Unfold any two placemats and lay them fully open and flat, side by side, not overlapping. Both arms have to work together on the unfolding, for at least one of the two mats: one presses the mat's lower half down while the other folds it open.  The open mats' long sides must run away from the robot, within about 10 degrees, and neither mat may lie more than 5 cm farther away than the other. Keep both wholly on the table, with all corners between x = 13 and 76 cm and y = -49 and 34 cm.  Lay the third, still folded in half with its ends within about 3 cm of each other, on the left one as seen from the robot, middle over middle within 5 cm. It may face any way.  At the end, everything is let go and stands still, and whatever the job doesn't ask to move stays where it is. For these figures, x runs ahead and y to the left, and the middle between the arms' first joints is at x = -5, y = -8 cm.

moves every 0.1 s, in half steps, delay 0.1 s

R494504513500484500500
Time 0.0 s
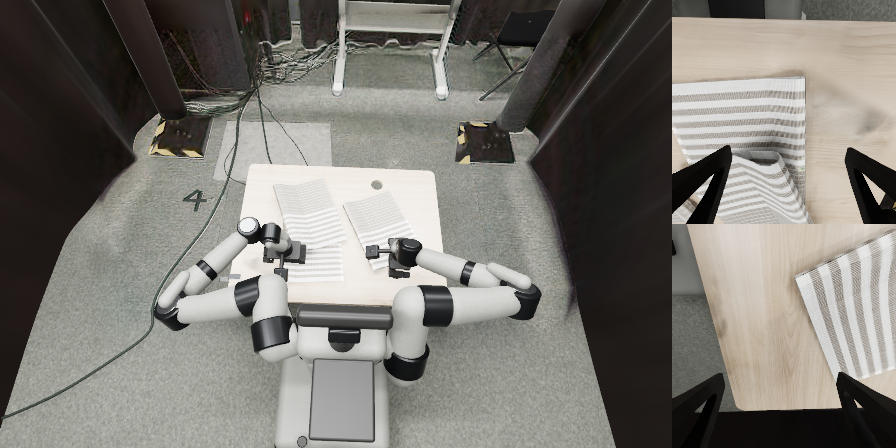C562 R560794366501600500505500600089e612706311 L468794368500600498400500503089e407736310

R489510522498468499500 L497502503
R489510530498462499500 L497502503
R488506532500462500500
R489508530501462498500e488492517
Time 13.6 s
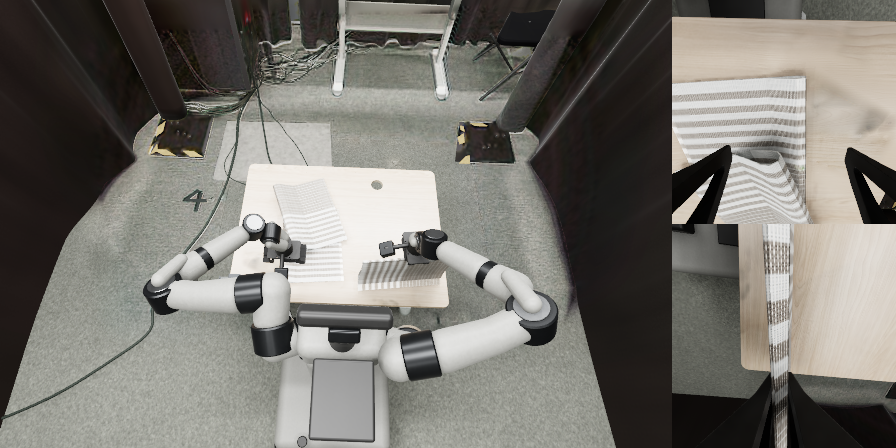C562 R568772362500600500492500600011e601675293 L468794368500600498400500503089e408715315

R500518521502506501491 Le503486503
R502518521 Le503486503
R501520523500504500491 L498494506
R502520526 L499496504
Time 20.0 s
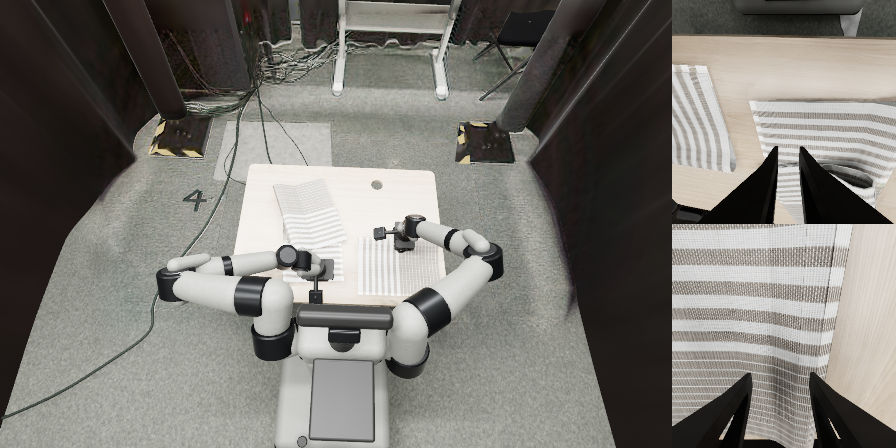C562 R569813391500600500502500600045e596703332 L499798358516597516401516505016e414713321

R506490473 L533502483504502495500
R504490472 L529504482502500494500e512498514
R504492472 L528504484501500496500e516492517
R504494472 L529500494506502495483
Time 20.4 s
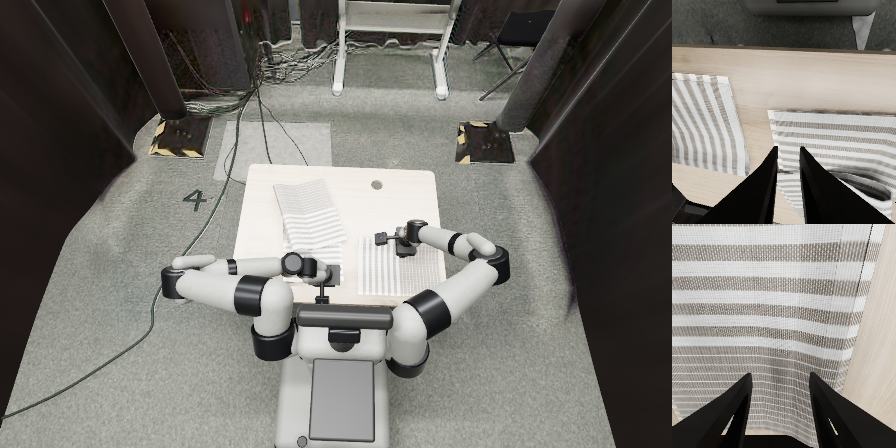C562 R570811386500600500502500600045e598700329 L506799353520597517402519506017e415715323

R505496470 L525504499508502496483
R506496468 L526512485
R505496470 L530512484501500496500
R504496472 L528514485503500497500e517508520
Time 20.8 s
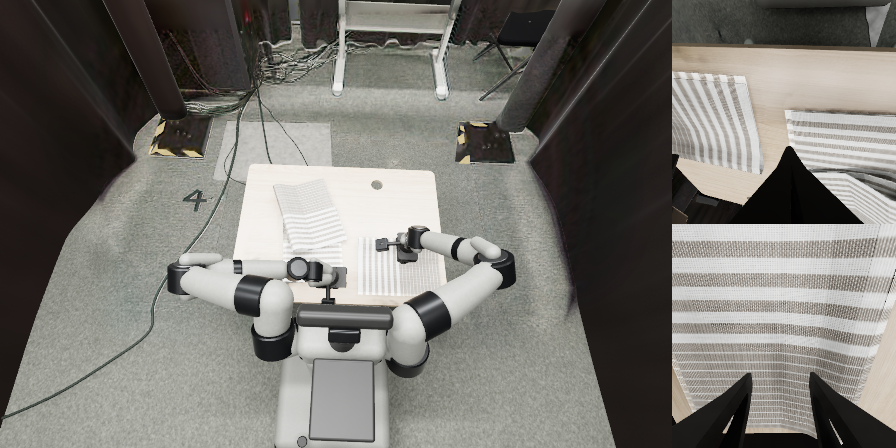C562 R571811380500600500502500600045e599698326 L511799353523595521403522508000e418717326

R505498470 L524514484503502497500e517502520
R503498470 L525506495506502495500
R503496471 L525510499
R503496471e515498479 L520520489
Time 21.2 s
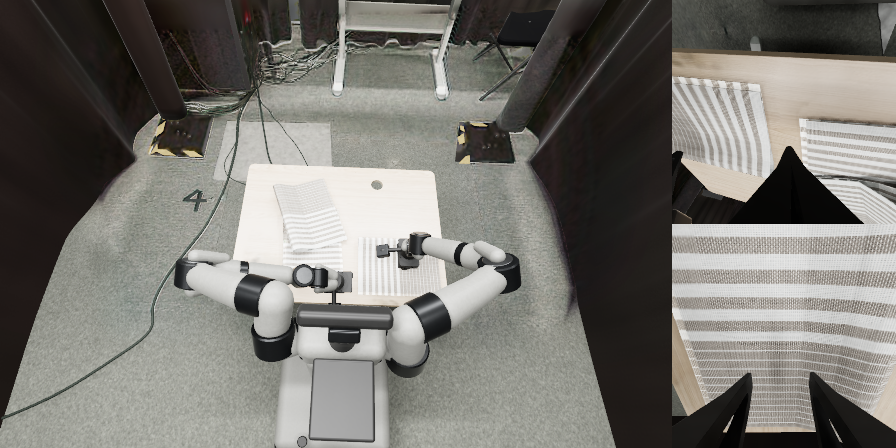C562 R571811374500600500502500600045e601697323 L516802352526594524403524509000e420720329

R505498470e515498478 L519526485
R506498473 L519524487e521516521
R506502466 L519524487e523514522
R504500468 L519518491
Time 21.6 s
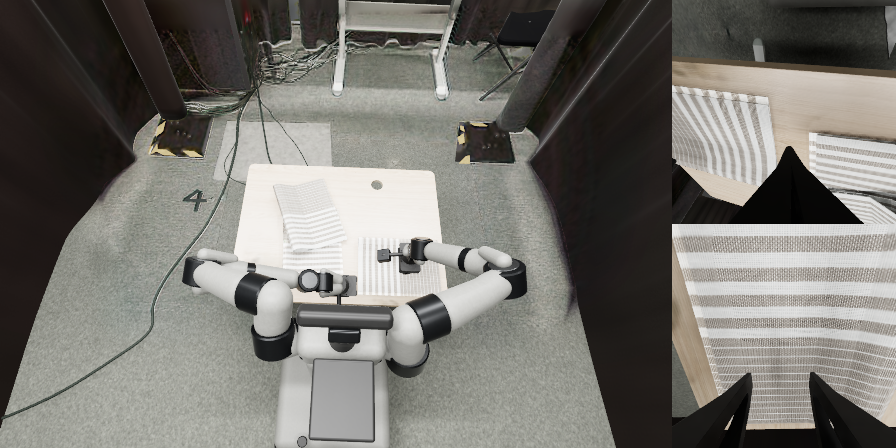C562 R571810369500600500503500600045e603696319 L520807349526594523403524509000e424724332

R506498475 L518516495
R505498485 L510514495
R506498487 L509516492
R502496486 L507516492
